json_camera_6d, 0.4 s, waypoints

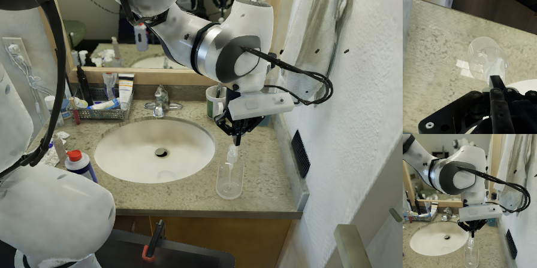R 92 16 782, -2 77 64, -97 15 -21, 0. Camera 714, 1 -77 -64
{"arm": {"position": [0.092, 0.016, 0.782], "rotation": [0.258, 0.624, -0.737, -0.966, 0.154, -0.207], "gripper": 0.000}}

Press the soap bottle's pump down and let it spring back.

{"arm": {"position": [0.090, 0.015, 0.779], "rotation": [0.252, 0.622, -0.741, -0.968, 0.147, -0.206], "gripper": 0.000}}
